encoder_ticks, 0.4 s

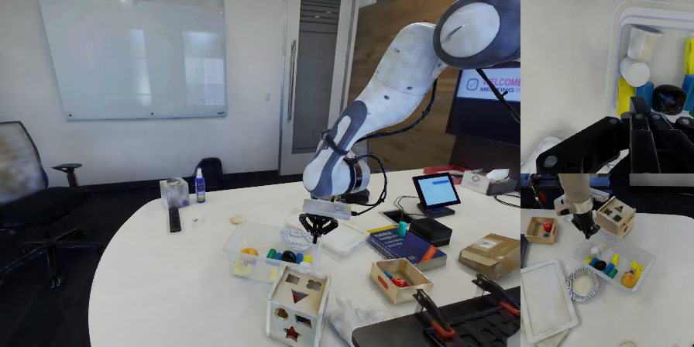R joints 35 33 -12 -126 22 160 32, 522 199 157, 4 4 -100, 48 87 5, 0. Camera -149 614 669, 89 -29 -34, -30 -95 2
2447,2423,1907,618,2293,3871,2415,0

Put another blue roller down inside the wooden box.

2512,2530,1865,777,2274,3783,2554,0
